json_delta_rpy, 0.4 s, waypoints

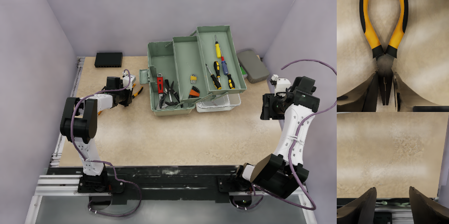R 236 -409 216, 48 0 -88, 0 -100 0, 46. L 442 226 21, 61 -28 -74, -41 -91 1, 23. Camera -161 15 972, 48 -1 -88, -1 -100 0

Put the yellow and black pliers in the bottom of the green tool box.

{"right": {"position": {"x": 0.1, "y": 0.0, "z": 0.1}, "grip": 0.51}, "left": {"position": {"x": -3.2, "y": 17.5, "z": 116.5}, "rotation": {"roll": -3.1, "pitch": -3.6, "yaw": 12.9}, "grip": 0.00}}
